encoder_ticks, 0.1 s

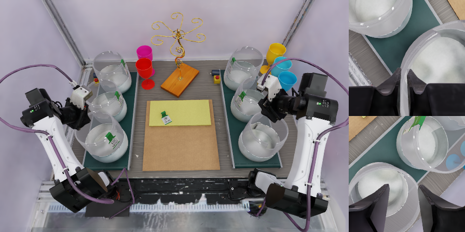R joints -19 64 83 -77 -32 -62, 238 -317 287, 60 36 -71, 70 -66 27, 42. L joints 34 67 74 -75 38 61, 231 365 236, 59 -34 -73, -55 -83 -6, 7. Camera -169 8 955, 49 2 -87, -1 -100 -2
1836,2772,2989,1177,1685,1343,42,2437,2810,2892,1197,2477,2746,7

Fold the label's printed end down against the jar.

1673,2801,2913,1246,1596,1216,41,2495,2779,2778,1331,2485,2773,0
